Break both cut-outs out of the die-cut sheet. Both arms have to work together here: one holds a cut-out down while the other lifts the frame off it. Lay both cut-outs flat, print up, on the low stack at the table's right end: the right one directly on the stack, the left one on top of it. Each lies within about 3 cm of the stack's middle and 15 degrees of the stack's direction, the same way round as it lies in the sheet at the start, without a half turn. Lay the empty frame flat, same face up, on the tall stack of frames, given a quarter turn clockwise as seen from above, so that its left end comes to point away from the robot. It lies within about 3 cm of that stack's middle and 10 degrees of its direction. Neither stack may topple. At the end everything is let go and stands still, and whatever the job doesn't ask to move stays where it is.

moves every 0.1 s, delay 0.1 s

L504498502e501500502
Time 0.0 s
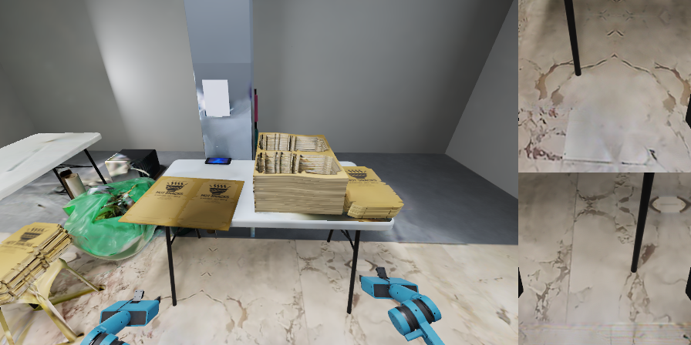C530 R607697384501568573600502497072e612656254 L396708371497567574600501502072e394659240 E500530

R503505497 L519493505499501498500e504500507
R503505497 L534485511499502497500e506500516
R502503498 L548475516499503496500e510500524
R501503498 L558467517498503496500e513498531
R502503498 L565457517499503496500e516496537
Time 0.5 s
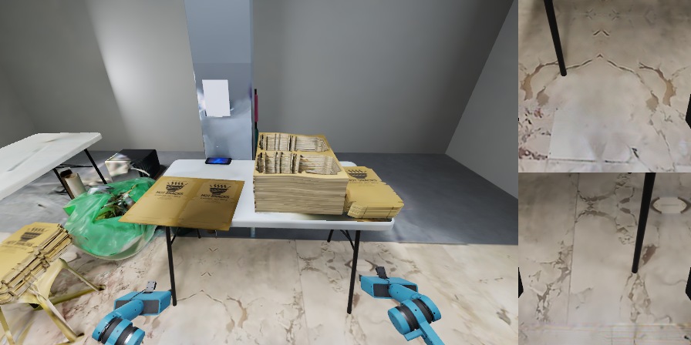C530 R607696385501568574600502497072e612656254 L410701376501570571600498501072e397658248 E500530

R501502499 L569449515499504497500e517494541
L570442511499503497500e519491545
L567437505501503498500e521488545
L560436499502503500500e521485543
L555435493e522482544
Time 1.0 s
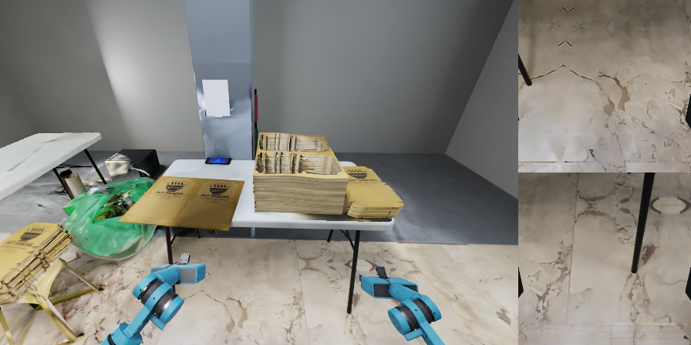C530 R607696385501568574600502497072e612656254 L443672381506572569600495497072e406654270 E500530

L548436489503501501500e522480541
L539441485504501502500e520479537
L532447483504501502500e519479532
L525454484503500502500e517480527
L519463485503500501500e515483522
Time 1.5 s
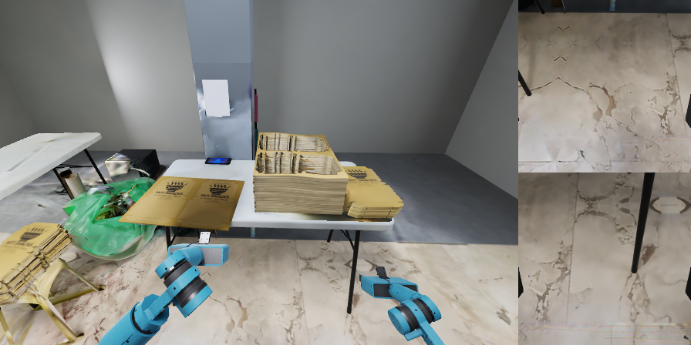C530 R607696385501568574600502497072e612656254 L462642374503570572600499497072e416644290 E500530

L513473488503500500500e510488514
L508485492e506494507
L506495497e502498502
L504500499
L503501499
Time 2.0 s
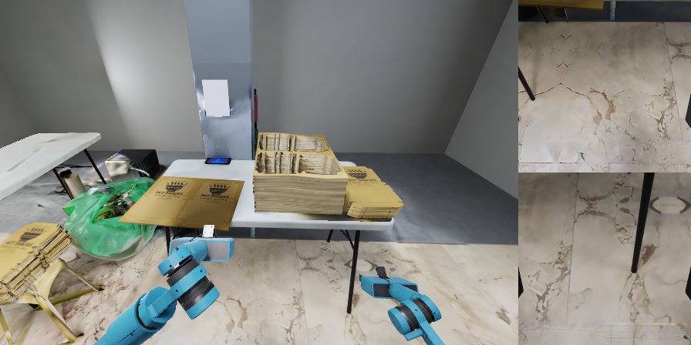C530 R607696385501568574600502497072e612656254 L466632370502568574600501497072e420638296 E500530

L503500498
L502500498
L503501499
L502501499
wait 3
R498499500501500501500e501500499
R492498502503500504500e502500497
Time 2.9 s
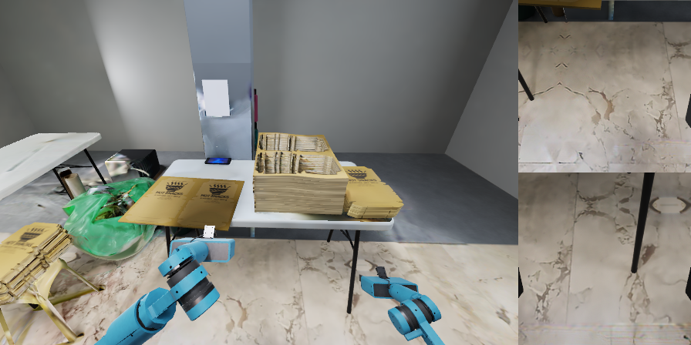C530 R607696385501568574600502497072e612656254 L467633369502568574600500497072e420638296 E500530

R483496504505501508500e504500495
R475494504507501512500e507500492
R467492503508500516500e509500490
R460491500508499520500e510500488
R455489496508499524500e511500486
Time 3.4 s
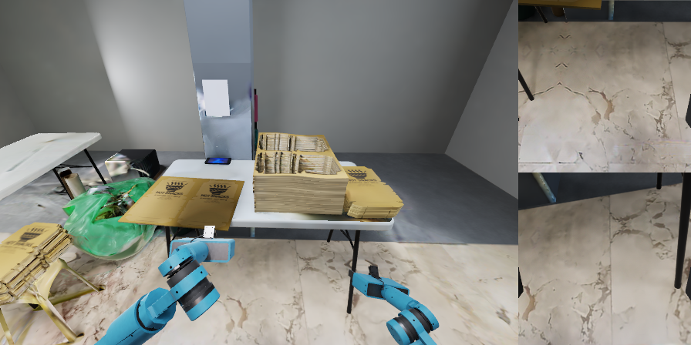C530 R594693387488557581597525497072e615656250 L467633369502568574600500497072e420638296 E500530

R452488489507499526500e512499484
R448487483506497529500e513499483
R448487477503495531500e512498483
R450486471500495532500e512498484
R453484466499494532500e512497484
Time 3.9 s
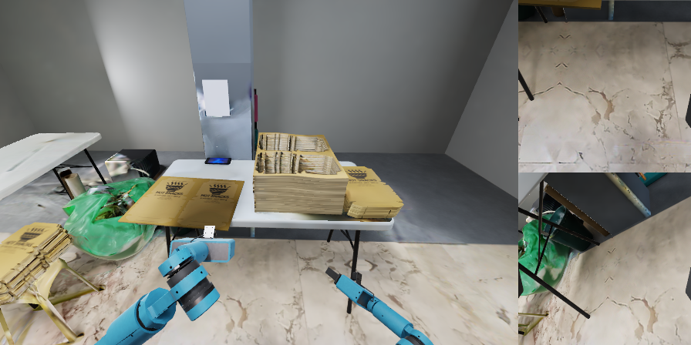C530 R566684379458532585568573506072e621655242 L467633369502568574600500497072e420638296 E500530

R457485463498493530500e512497484
R464485463495494530500e510497486
R470486463494493527500e509497487
R476489466495493522500e508497488
R482491472495495518500e506498491
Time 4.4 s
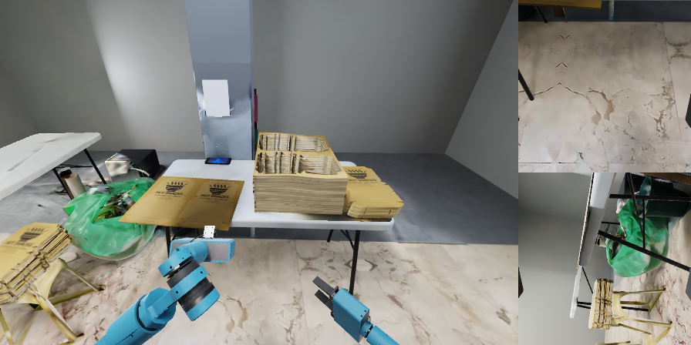C530 R545673360437506577517598506072e627654235 L467633369502568574600500497072e420638296 E500530

R488492479496496514500e504498493
R494497488498498508500e503499496
R497500495e501500499
hold
hold
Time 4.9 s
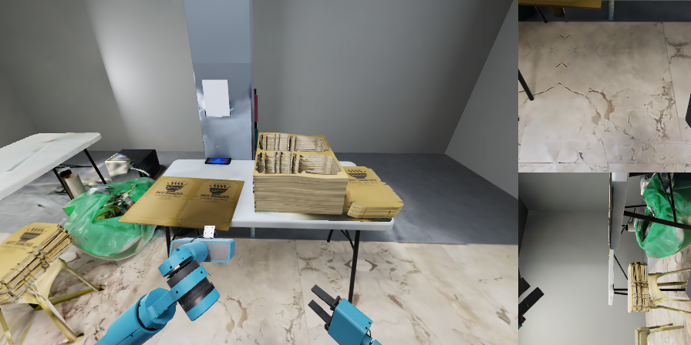C530 R541671353433499574499600501072e628653232 L467633369502568574600500497072e420638296 E500530

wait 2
B503504499
B507508499
B510511499
B512514499
B513514499
B513514499
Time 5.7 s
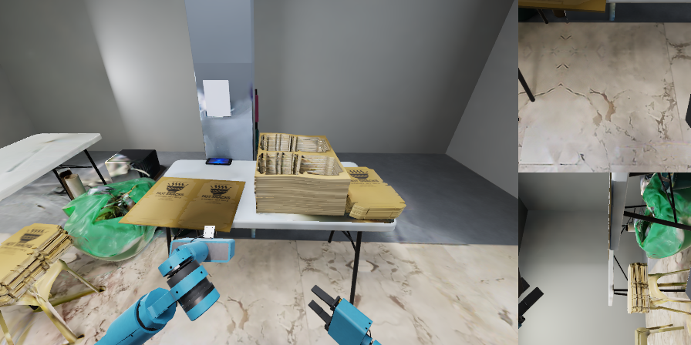C530 R540675351434499575499600501072e626657230 L466636369503568574600500496072e419642296 E500530

B513514498
B513514498
B513515499
B513515499
B513515499
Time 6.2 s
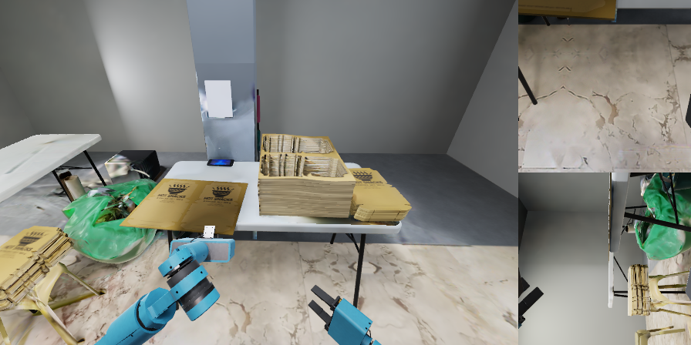C530 R542672351433499574499600501072e629654230 L468634368502568574600500497072e421640295 E500530

B513515499
B513514499
B513514499
B513514499
B513514499
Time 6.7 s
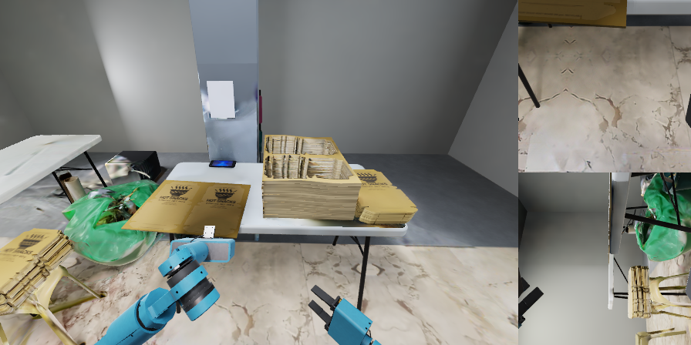C530 R539672355433499574499600501072e626654235 L464633372502568574600500497072e418639299 E500530

B513515498
B513515499
B513515499
B513514499
B513514499
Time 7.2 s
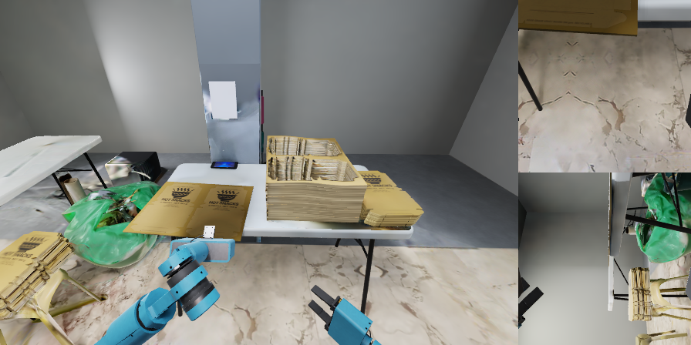C529 R536668355434499575499600501072e622650233 L462629372503568574600500496072e415635299 E500530

B513514499
B513514499
B513515499
B513515498
B513515498
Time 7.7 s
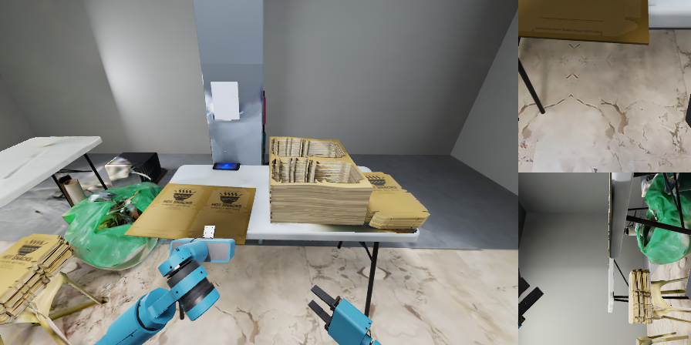C530 R540670352433499574499600501072e627652232 L466631369502568574600500497072e419637296 E500530

B513515499
B513514499
B513514499
B513514499
B513514499
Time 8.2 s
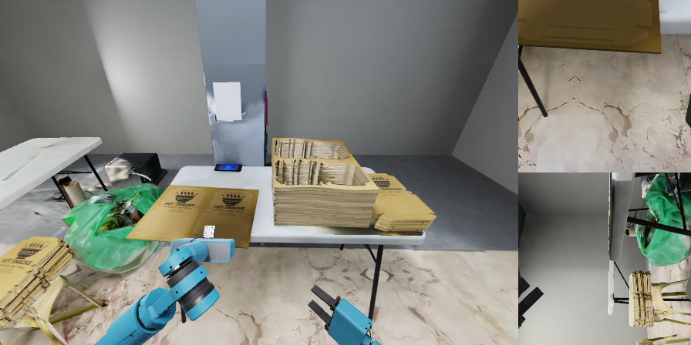C530 R536670357434499575499600501072e623651236 L462631375503568574600500496072e415637302 E500530

B514515499
B514515499
B514515499
B513515498
B513514499
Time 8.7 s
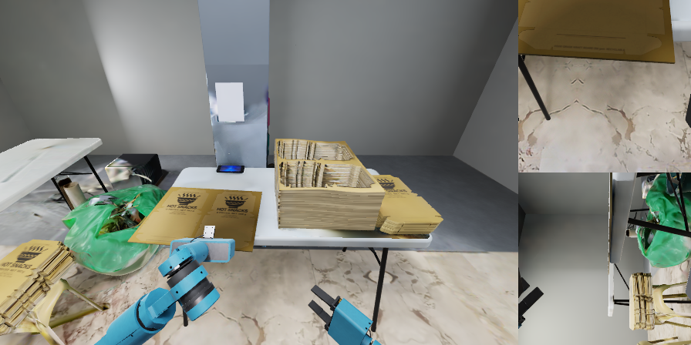C530 R540673355433499574499600501072e627655235 L466634372502568574600500497072e419640299 E500530

B513514499
B513514499
B513514499
B513515499
B513515499
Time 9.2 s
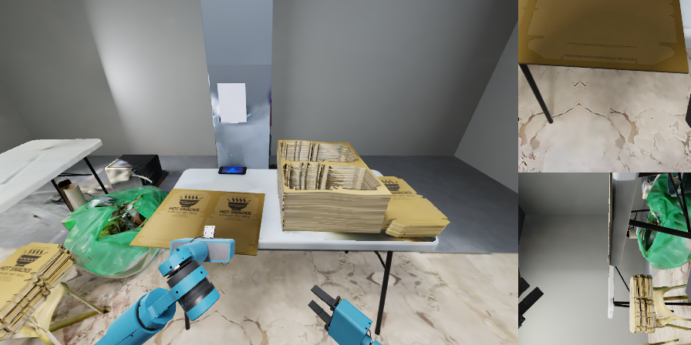C529 R540668357433499574499600501072e628650236 L466629373502568574600500497072e420635300 E500530

B513515499
B513514498
B513514498
B513514499
B513514499
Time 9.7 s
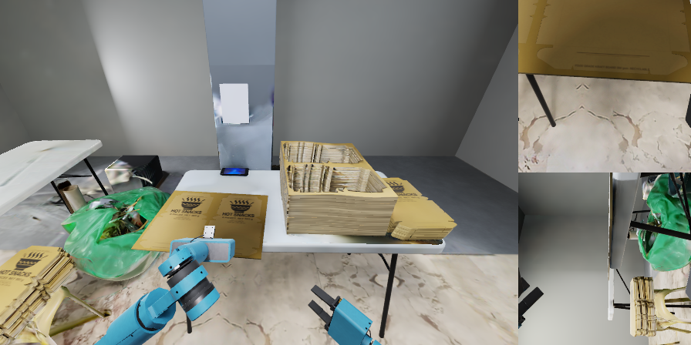C530 R540673355433499574499600501072e626655234 L466634372502568574600500497072e419640299 E500530

B513515499
B513515499
B513515499
B513514499
B513514499
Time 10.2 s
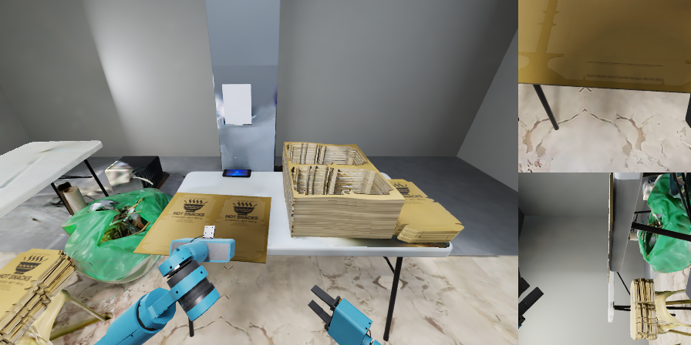C530 R540671355434499575499600501072e626653233 L466632372503568574600500496072e418638299 E500530

B513514499
B513514499
B513515499
B513515499
B513515499
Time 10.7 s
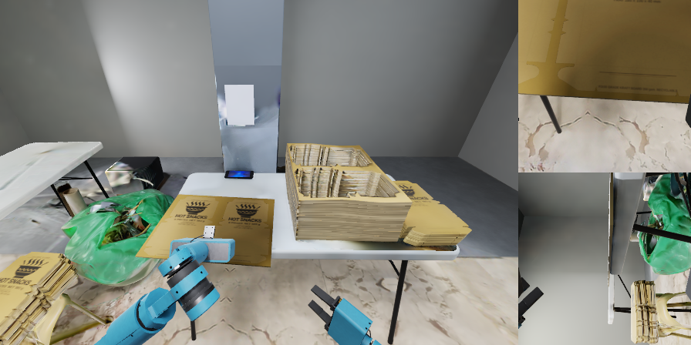C531 R542674353433499575499600501072e628656232 L468636371503568574600500496072e421641298 E500530

B513515498
B513514499
B513514499
B513514499
B513514499
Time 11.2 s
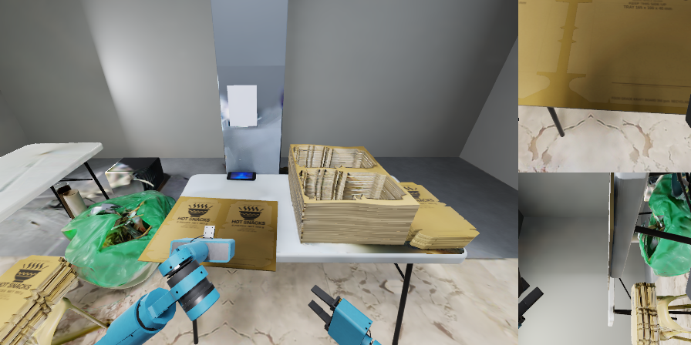C530 R540671354433499574499600501072e627653233 L466632371502568574600500497072e419638298 E500530

B513515498
B513515498
B513515499
B513514499
B513514499
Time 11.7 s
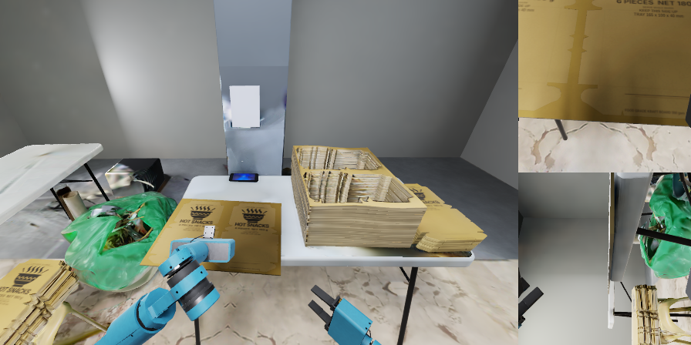C530 R542674355433499574499600501072e629656235 L468636373502568574600500497072e421641299 E500530

B513514499
B513514499
B513515499
B513515499
B513515499
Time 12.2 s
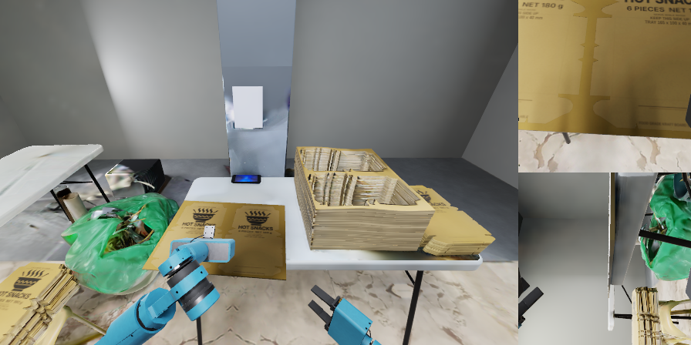C529 R540669356432499573499600501072e628651236 L466630372501568574600500498072e420636298 E500530

B513515498
B513514498
B513514499
B513514499
B513514499
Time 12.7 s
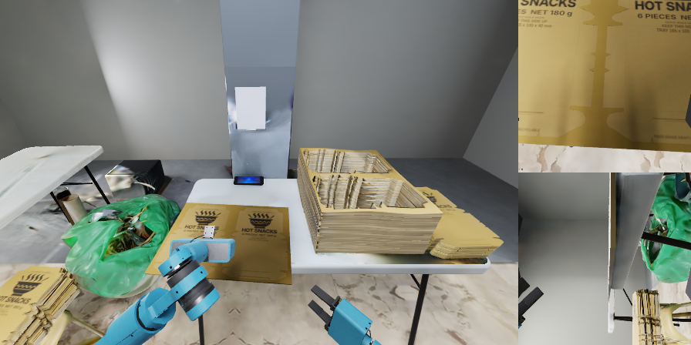C530 R539671352433499574499600501072e626653231 L465633369502568574600500497072e418638296 E500530

B513515499
B513515499
B513515499
B510511499
B507507499
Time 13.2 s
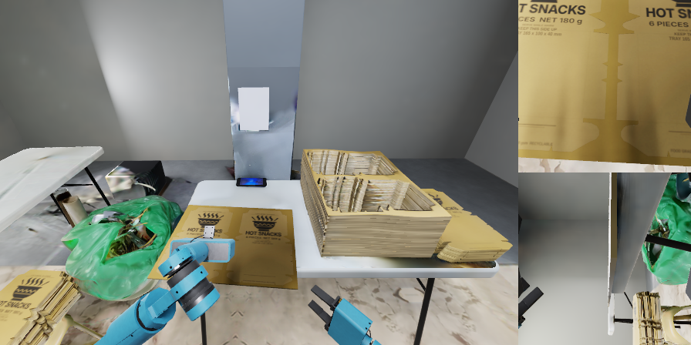C530 R539672355434499575499600501072e625654233 L465633373503568574600500496072e418639299 E500530

B504504499
hold
hold
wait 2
L502502503501500501500e499500501
L507507512501501502500e498497504
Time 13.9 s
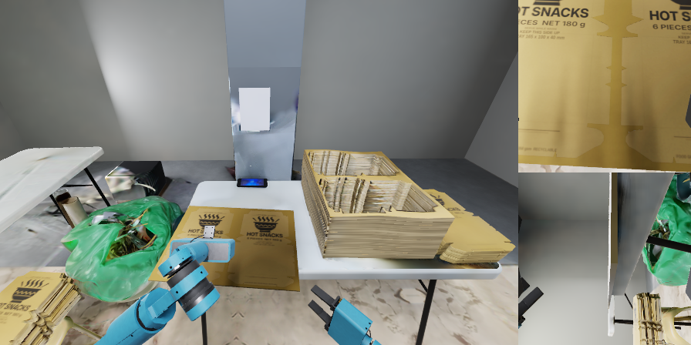C531 R537673354433499575499600501072e623655233 L463635372503567574600500496072e416640299 E500530

L513514522499503503500e496494509
L516522531498503503500e495491512
L515528537498503503500e493489514
L511535540497503502500e492487516
L506539541495501501500e491486516
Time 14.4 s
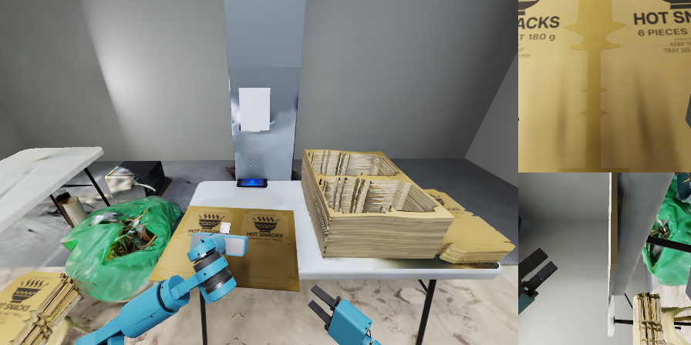C531 R537673354433499575499600501072e623655233 L472646386505569572599504490072e414636304 E500530

L500540539494500500500e493485516
L495537536494499499500e493486514
L491532530495498498500e494488512
L491524522496498498500e495491509
L493514513e497494505
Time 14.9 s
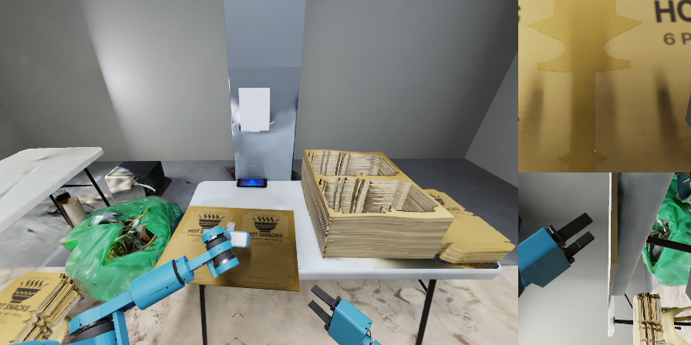C531 R537673354433499575499600501072e623655233 L472665404506576565599501490072e410630311 E500530

L497505505e499498502
hold
hold
hold
hold
R496500503500500499487 L499500499
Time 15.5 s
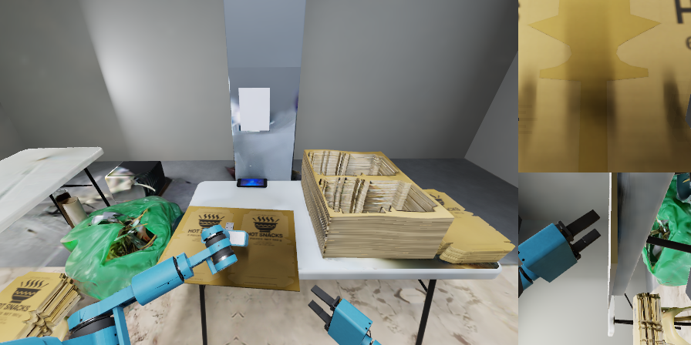C531 R537673354433499575499600501072e623655233 L470667406505577564600501491072e409629312 E500530

R491499505500500499487 L499501498
R489499505500500500481 L499501498
R489499506500500500485 L499501497
R489498506500500500479 L498502497e504507493
R490499506500499500484 L498502497e505507493
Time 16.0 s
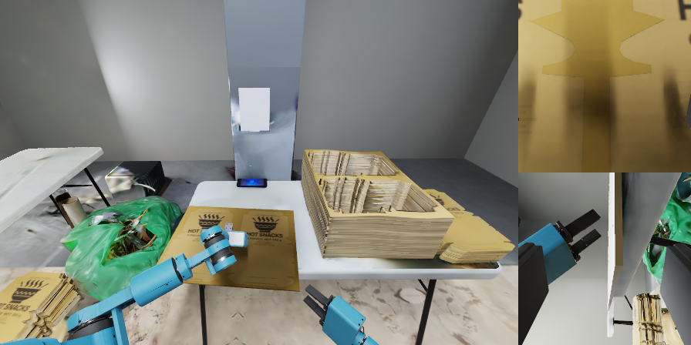C531 R533673356433499575500600501045e620656235 L469668406505577564600501491072e409629311 E500530

R490499508500499500489 L500502496
R490499510500500500494 L499501497
R490500510 L498501497
R490500510 L498502497
R490499510 L499502497
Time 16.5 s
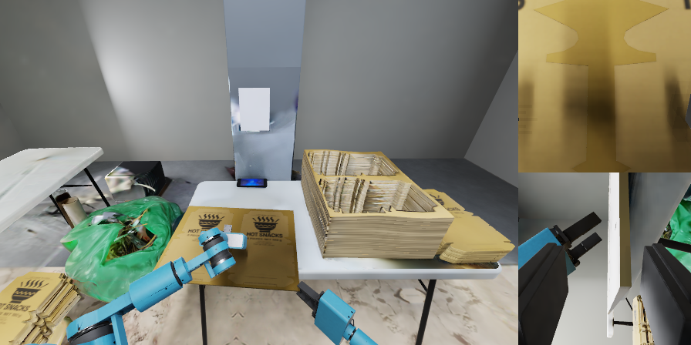C531 R528673361433499574500600501032e616657239 L469668404506577564600500491072e409632309 E500530

R493499506 L499501498
R498500502500500500486 L499501498
R500500500500500500486 L499501497
R500500500500500500483 L498501497e502505495
R500500500500500500487 L499501497e503505494
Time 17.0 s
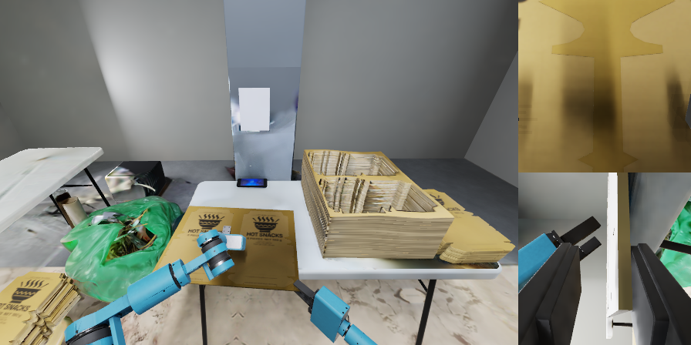C531 R526673363433500574501600500016e614658242 L468669403505577564600501491072e409633308 E500530

R500501500500500500489 L499502497
R500500500500500500494 L499502498
R500499501 L499503498
R501499502500499500500 L499503498500499499500
R502499503500498500500 L499503499
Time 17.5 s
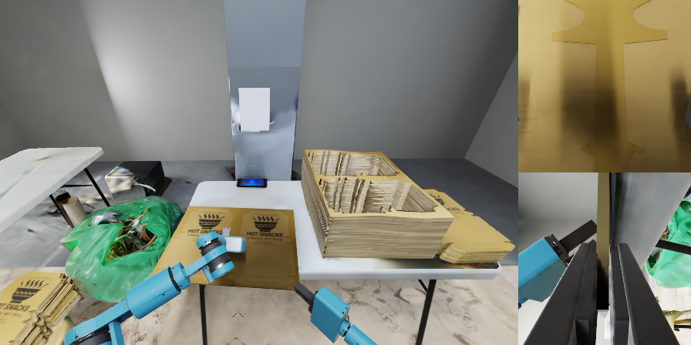C531 R526674363433501574501600500005e614657242 L468670402505577564600500491072e409634307 E500530

R502498504500497500497 L500503499
R502498504500497500497 L500503500
R502498505500497500497 L500504500
R501499503 L500503500
L500504499
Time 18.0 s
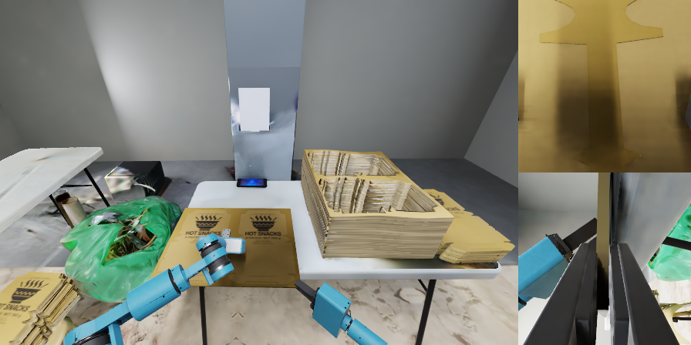C531 R527673365429501571501600500005e619656247 L468671402506577564600500492072e409635306 E500530

R500497500 L500503499
R500495500 L499502500
R500494500 L500502500
R500495500 L500502499
R500495500 L500502499
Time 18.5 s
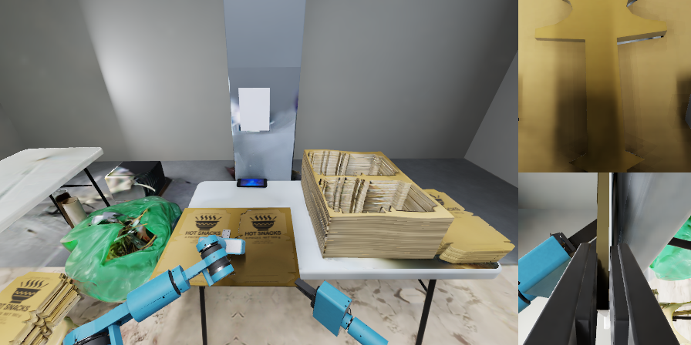C531 R527672365429501571502600500005e620655248 L468672402506576564600500492072e409635306 E500530

R500496500 L500502500
R500496500 L500502500
R500496500 L500502499
R500497500 L499502499
R500497500 L499502499
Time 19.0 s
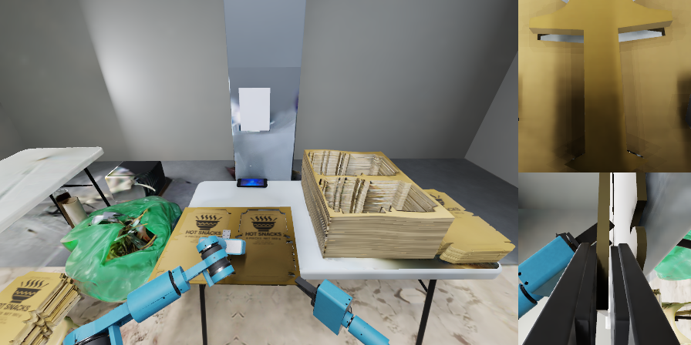C531 R527669365429501571501600500005e620655248 L468672402506576564600499492072e409635305 E500530

hold
R501498501
R501498500 L500501500
R500498500 L500502500
R500498500
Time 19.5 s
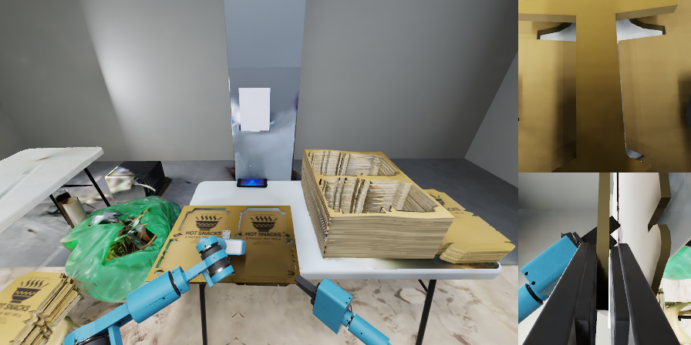C531 R526668365429500570500600500005e621655248 L468672402506576565600499491072e409635305 E500530

R500498500
R500498501
R500498501 L500502500
R501498500 L500502500
L500502499
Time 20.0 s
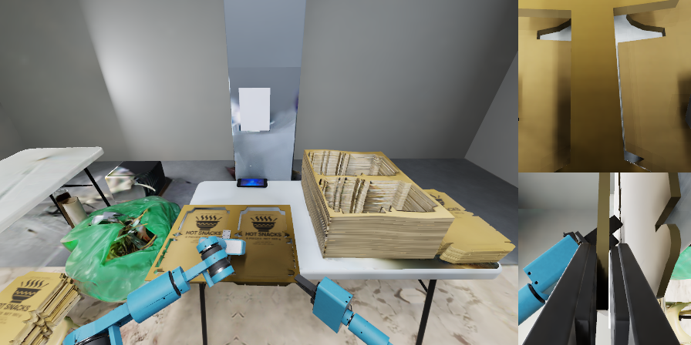C531 R526667365429500570501600500005e621655248 L468672402506576565600500491072e409635305 E500530

L500502499
hold
L499502499
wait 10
L500496498
L499490497
L500487496
L500486497
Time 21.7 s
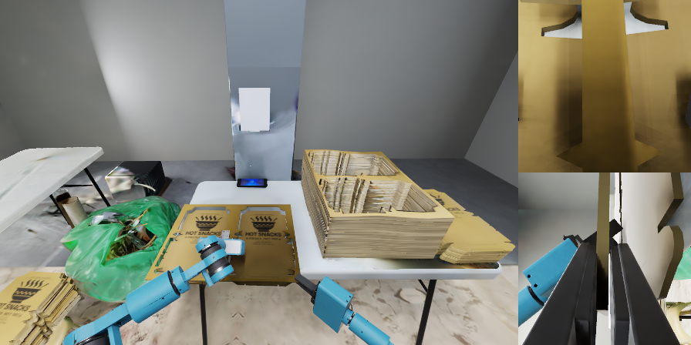C531 R526666365429500571500600500005e621655248 L467671401505577564600499492072e409635305 E500530

L500486497
L500486497
L500486497
L500491498
L499492497
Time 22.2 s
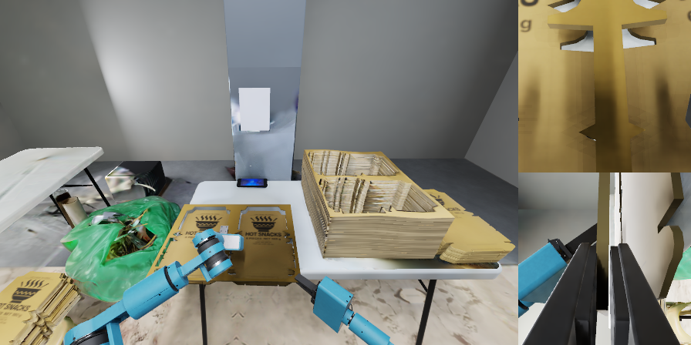C531 R526666365429500571500600500005e621655248 L467664399505577564600499493072e409634307 E500530

L498490496
L497490494501501501500
L496490493
L495493492501501502494
L495494492502502502494
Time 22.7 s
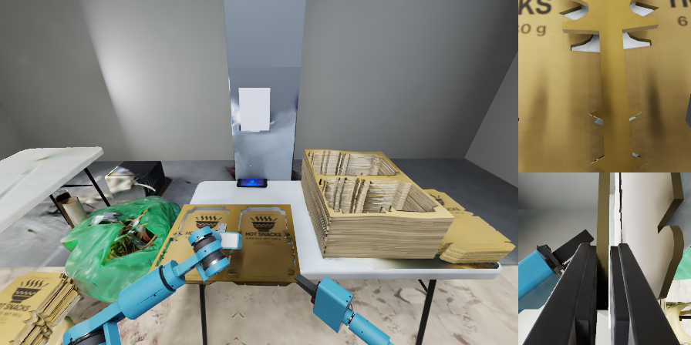C531 R526666365429500571500600500005e621655248 L466659396505576565600501492071e408635306 E500530

L493496490502502502487
L491497489502502503489e498510490
L492497489502502503495e500511488
L492498489
L492498489502501502500
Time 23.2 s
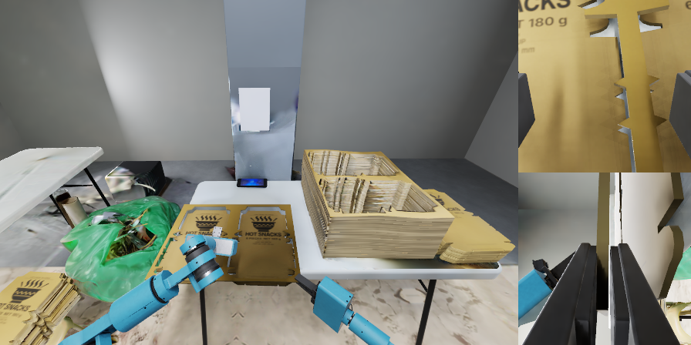C531 R526666365429500571500600500005e621655248 L462657391504574567599506488058e405638303 E500530

L494499492502501502500
L494499492501502501490
L492499490501502502490e500511486
L491499489502501503495e503513483
L492500488502501502500
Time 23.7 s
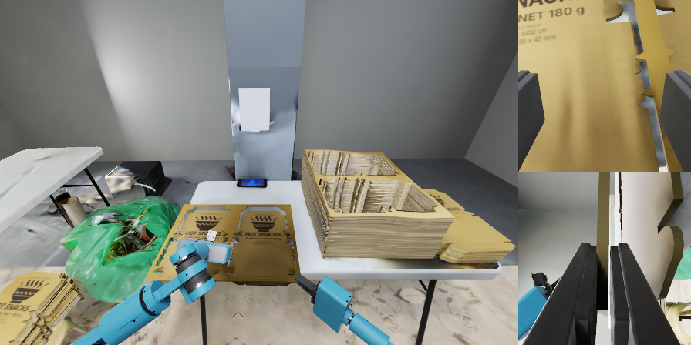C531 R526666365429500571500600500005e621655248 L458656386503572569599510486049e403642299 E500530

L491500489
L493500492501501501500
L494500492503504505500e500510486
L493500491505506508500e499513481
L493501490506506508500
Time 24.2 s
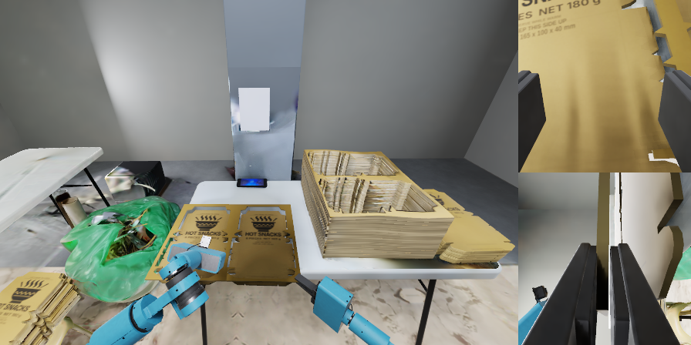C531 R526666365429500571500600500005e621655248 L453655381501569572597517483049e401646293 E500530

L492501490506506509500
L491501490506507509500e493512479
L492501490506507509500e497515474
L492502489505506508495
L492501490506506508495
